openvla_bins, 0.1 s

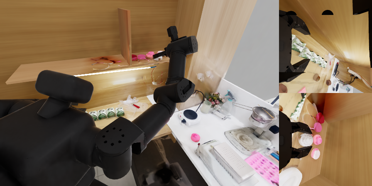R 125 -259 937, -49 -1 87, 82 -33 47, 59. L -429 108 1023, 53 13 84, 77 35 -54, 108. Camera 799, 0 -82 -58

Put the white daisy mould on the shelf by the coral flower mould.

128 128 128 128 128 128 57 128 128 128 128 128 128 255
